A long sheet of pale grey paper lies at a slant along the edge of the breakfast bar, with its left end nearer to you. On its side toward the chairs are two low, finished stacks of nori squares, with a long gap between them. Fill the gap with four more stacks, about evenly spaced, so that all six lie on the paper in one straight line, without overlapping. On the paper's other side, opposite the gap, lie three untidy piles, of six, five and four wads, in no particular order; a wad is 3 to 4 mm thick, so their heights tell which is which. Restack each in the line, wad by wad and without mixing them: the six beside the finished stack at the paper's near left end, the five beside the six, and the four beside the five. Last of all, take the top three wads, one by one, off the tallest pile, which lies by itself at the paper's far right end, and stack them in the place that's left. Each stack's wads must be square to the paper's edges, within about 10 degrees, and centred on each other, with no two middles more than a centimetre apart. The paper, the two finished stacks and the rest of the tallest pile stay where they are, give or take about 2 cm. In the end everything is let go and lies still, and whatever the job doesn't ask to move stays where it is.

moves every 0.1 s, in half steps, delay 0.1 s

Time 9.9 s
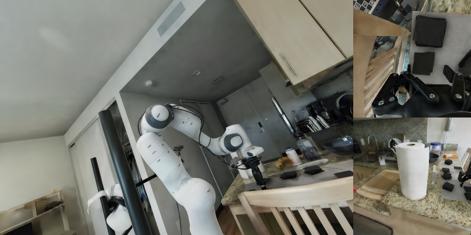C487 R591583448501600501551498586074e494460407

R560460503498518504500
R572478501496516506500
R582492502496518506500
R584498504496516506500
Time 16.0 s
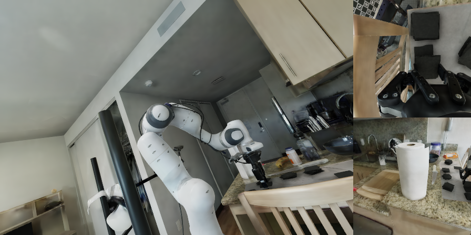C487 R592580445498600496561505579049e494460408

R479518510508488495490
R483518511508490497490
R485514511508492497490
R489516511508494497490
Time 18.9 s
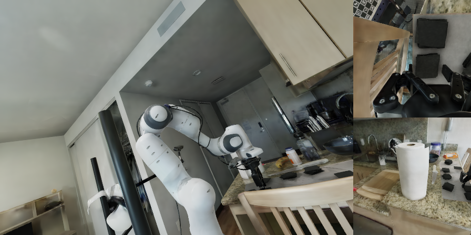C487 R589584446500600501556499583072e492460407

R534456507498488502500
R561458511498486502500
R583466512498484502500
R587482511496486504500
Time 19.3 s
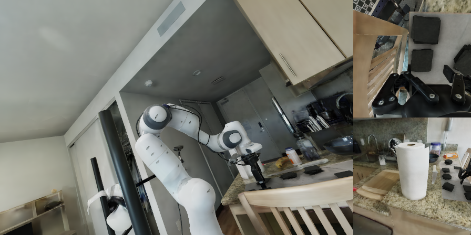C487 R593579448502600502552497585074e492460407

R598498509496486506500
R606508508493486508500
R614512509493486508500
R592514505493490508500
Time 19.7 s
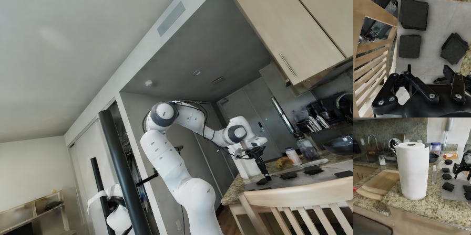C487 R604576451503600503547496588074e501460409

R594516505494488506500
R594518503492488505500
R594514503492488505500
R572514497492490505500
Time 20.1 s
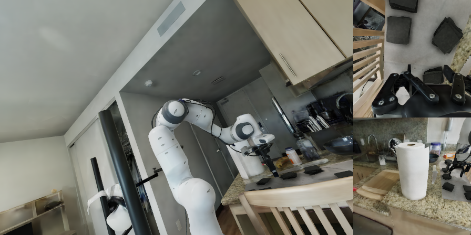C487 R615576453502600503542496591074e512460413

R565518495494490506500
R559520494494490504500
R555518492494490504500
R551518494494490504500
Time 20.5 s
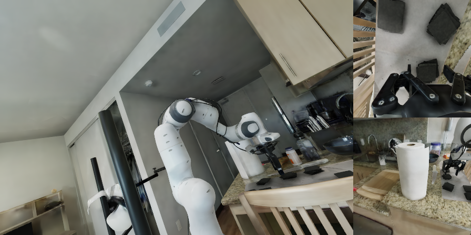C487 R623577455502600503539497592074e519462415

R541516491494492504500
R533520490494490504500
R529522488494490504500
R527526488494488504500
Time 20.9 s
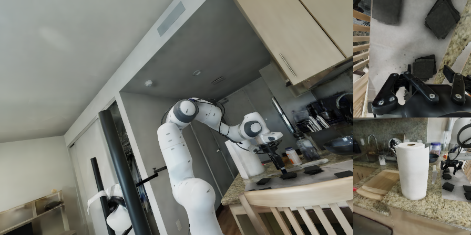C487 R627579456502600503535497594074e523463416

R525526486494490504500
R523526486494492502500
R523526488494494502500
R521522488494496502500
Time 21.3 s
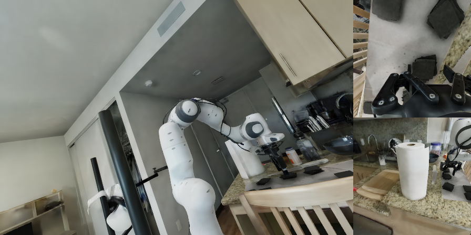C487 R627581455500600502532498595074e525463417

R523518490
R523514490
R521512490
R521512490
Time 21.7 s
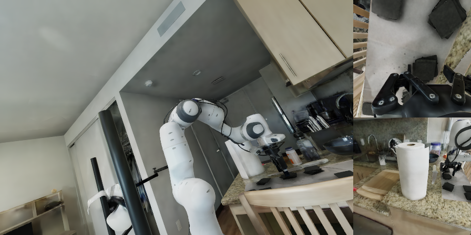C487 R627582455500600502532498595074e526464417

R521512490
R519512491
R512510495
R506506498
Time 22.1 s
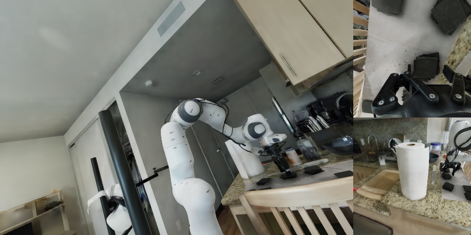C487 R629582454500600500531500595074e528464418

hold
R498496502
R496496502
R496496502
